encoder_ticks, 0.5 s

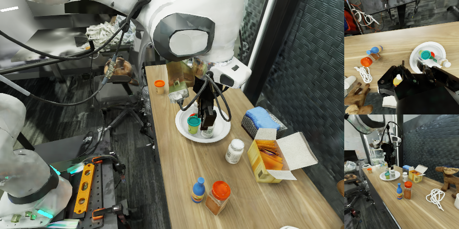R joints -4 -3 3 -123 -1 121 10, 528 -15 151, 0 -1 -100, 20 98 -1, 44. Camera 341 -361 549, 19 69 -69, 97 -26 0
2000,2016,2080,644,2040,3425,2166,44

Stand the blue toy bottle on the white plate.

1955,1976,2034,592,2038,3438,2136,45
